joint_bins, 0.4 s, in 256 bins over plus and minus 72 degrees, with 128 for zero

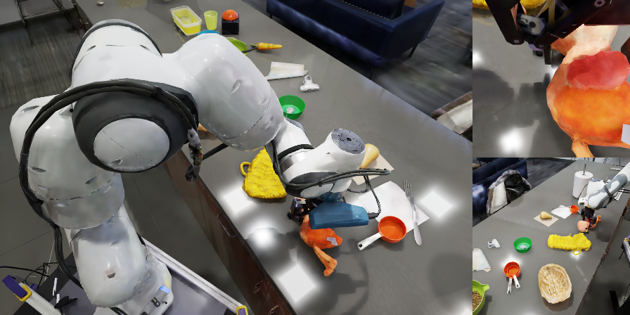R joints -28 10 -15 -136 5 146 -79, 373 -344 40, 0 -1 -100, 55 -84 1, 78. Camera -54 -322 781, 55 30 -78, 48 -87 0

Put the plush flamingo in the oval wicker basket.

128 128 128 129 128 127 128 72
